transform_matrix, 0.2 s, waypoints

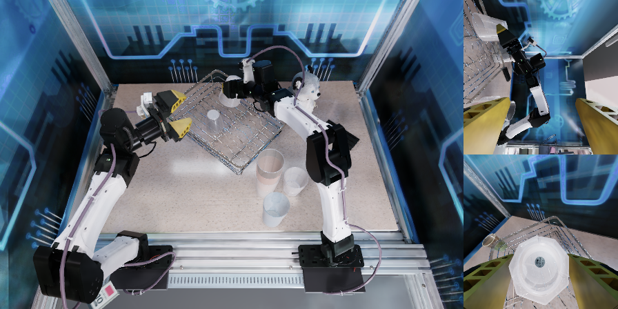R 561 -1 214, 68 58 -44, 50 -81 -29, 70. L 311 132 376, 59 -81 0, 1 0 100, 92. Camera -173 3 961, 51 1 -86, 0 -100 -1
right matrix: 0.530 0.505 0.681 0.561 0.027 -0.813 0.581 -0.001 0.847 -0.290 -0.445 0.214; gripper: 0.070
left matrix: 0.806 0.009 0.592 0.311 0.592 0.003 -0.806 0.132 -0.009 1.000 -0.003 0.376; gripper: 0.092

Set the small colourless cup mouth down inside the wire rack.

right matrix: 0.466 0.564 0.682 0.590 0.268 -0.824 0.499 -0.005 0.844 -0.050 -0.535 0.181; gripper: 0.054
left matrix: 0.803 0.008 0.595 0.310 0.595 0.002 -0.803 0.132 -0.007 1.000 -0.003 0.376; gripper: 0.093
